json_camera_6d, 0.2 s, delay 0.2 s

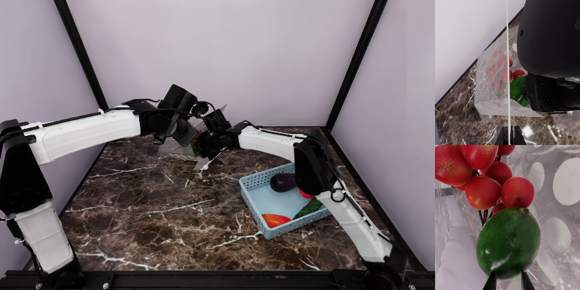R -85 19 838, -62 22 76, 53 83 19, 21. L -104 -47 712, 13 2 99, 72 69 -11, 1. Camera 658, -1 -77 -64
{"right": {"position": [-0.085, 0.019, 0.838], "rotation": [0.584, -0.514, 0.628, 0.529, 0.828, 0.186], "gripper": 0.021}, "left": {"position": [-0.104, -0.047, 0.712], "rotation": [0.682, -0.728, -0.071, 0.720, 0.685, -0.109], "gripper": 0.001}}

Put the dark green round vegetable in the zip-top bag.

{"right": {"position": [-0.086, 0.020, 0.835], "rotation": [0.594, -0.519, 0.615, 0.538, 0.824, 0.175], "gripper": 0.020}, "left": {"position": [-0.101, -0.047, 0.710], "rotation": [0.684, -0.725, -0.080, 0.715, 0.689, -0.120], "gripper": 0.000}}
